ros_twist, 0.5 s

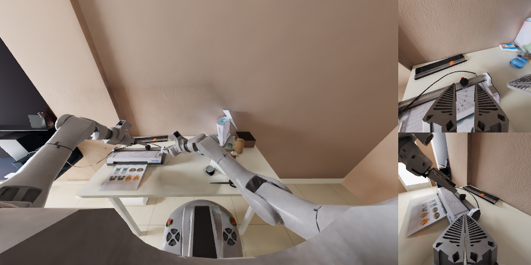R 359 253 123, 45 74 -50, 86 -52 0, 0. L 393 413 154, 66 -23 -72, -33 -95 0, 57. Base. Camera -236 22 614, 86 -1 -51, -1 -100 0

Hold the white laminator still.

right_twist: {linear: {x: 0.002, y: 0.012, z: -0.012}, angular: {x: 0.00, y: 0.01, z: 0.01}}
right_gripper: {position: 0.000}
left_twist: {linear: {x: 0.004, y: 0.000, z: -0.012}, angular: {x: 0.00, y: 0.01, z: 0.00}}
left_gripper: {position: 0.058}
cmd_vel: {linear: {x: 0.012, y: 0.000}, angular: {z: 0.000}}
